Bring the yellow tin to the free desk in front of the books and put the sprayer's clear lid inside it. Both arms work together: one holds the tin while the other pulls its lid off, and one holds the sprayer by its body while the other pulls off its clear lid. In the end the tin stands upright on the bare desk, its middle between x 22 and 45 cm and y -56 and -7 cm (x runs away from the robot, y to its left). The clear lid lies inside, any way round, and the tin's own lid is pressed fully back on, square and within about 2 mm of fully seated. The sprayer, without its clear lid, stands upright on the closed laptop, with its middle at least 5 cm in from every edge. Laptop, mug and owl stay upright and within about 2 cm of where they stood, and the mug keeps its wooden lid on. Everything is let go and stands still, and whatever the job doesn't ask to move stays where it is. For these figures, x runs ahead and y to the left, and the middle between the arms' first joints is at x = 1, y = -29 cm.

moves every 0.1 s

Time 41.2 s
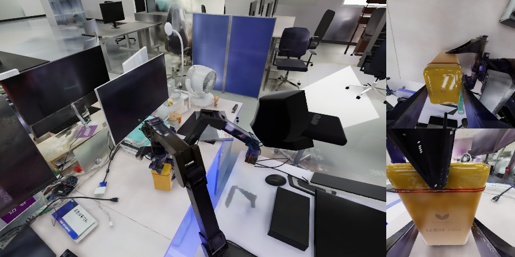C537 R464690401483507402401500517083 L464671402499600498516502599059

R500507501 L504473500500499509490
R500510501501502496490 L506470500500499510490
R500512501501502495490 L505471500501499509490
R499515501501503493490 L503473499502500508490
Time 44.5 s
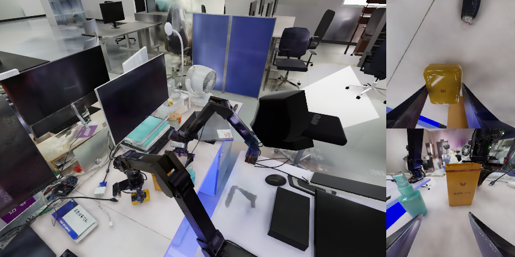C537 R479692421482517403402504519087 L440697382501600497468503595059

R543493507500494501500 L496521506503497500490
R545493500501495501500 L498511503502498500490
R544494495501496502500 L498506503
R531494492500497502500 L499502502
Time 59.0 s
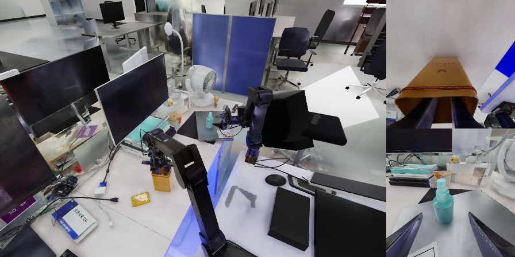C537 R538683517407521530530500595087 L464684401502600501599498486019

R519488489 L499512504
R511492491498497500500 L500508503
R504496494 L500505502500500500514
R501498497 L501503501500500500507
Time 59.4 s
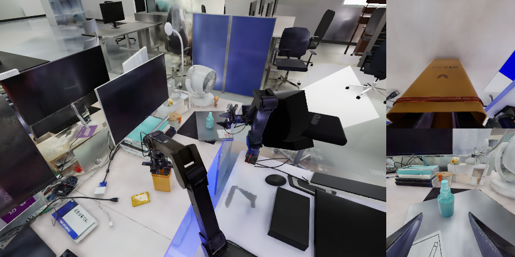C537 R542681514407522528529502596087 L464686401501600502599499486024

R499498498 L501503501
R499497498 L500503500
R499497499 L500502499
R499498499 L500502499
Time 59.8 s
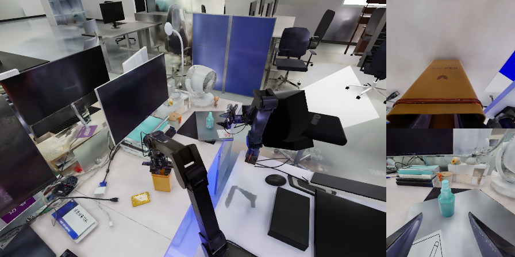C537 R542681514406522528529502596087 L464686402501600503599500485026

R499498499 L500502499
L500502499
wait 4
L500498499
L500494499
L500479499
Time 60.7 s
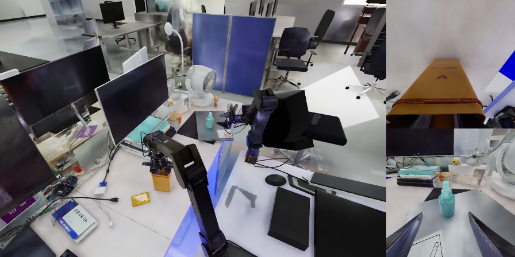C537 R542680514406521527528502596087 L464685401501600502599499485026

L500463500
L497454498500496500500
L495452493500492500500
L490465488499483499540
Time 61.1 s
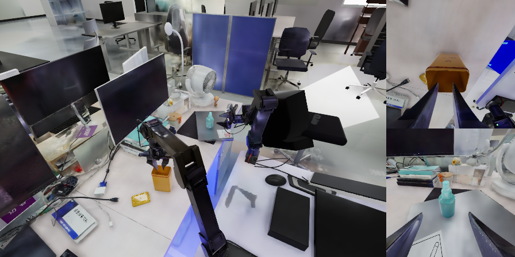C537 R542680514406521527528501596087 L463671401501600503599500489026

L485478485499475499540
L481489484499469499540
L479492484499466500521
L478495485500465500508
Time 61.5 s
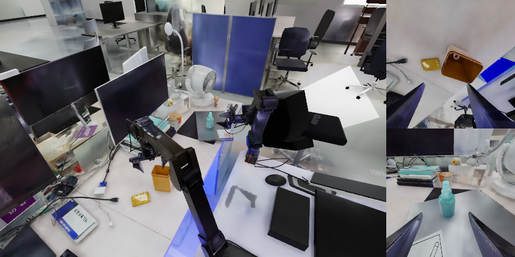C537 R542680514406521527528501596087 L455666395501600501595499530078

L478497485500465500500
L479501486500465500500
L480505486500465501500
L481510488500465501500
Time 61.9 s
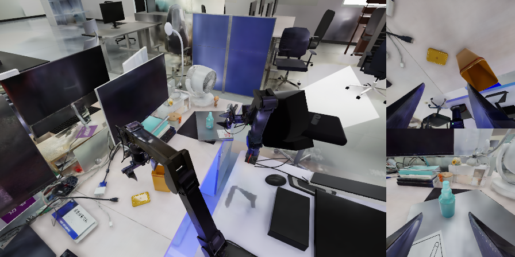C537 R542680514406521527528501596087 L447668389501600500573499568079

L481514490500465501500
L484517492501465501500
L486520493501465501500
L488521496501465502500
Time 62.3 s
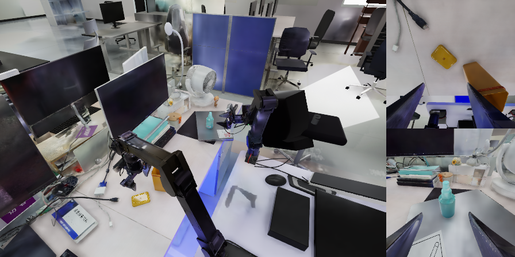C537 R542680514406521527528501596087 L442677384502600499537500593079

L489521498501465502500
L491522499500464502500
L492523499500464502500
L493522499500466502500
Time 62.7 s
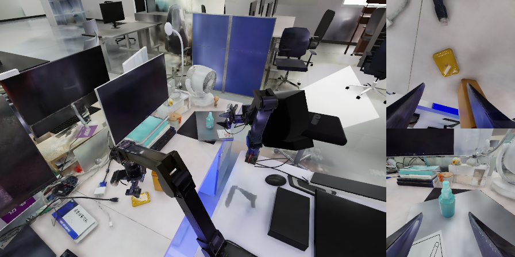C537 R542680514406521527528501596087 L440686383503600499499501600079

L493520500500469502500
L494513500500477502500
L495507500500484502500
L496501501500492502500
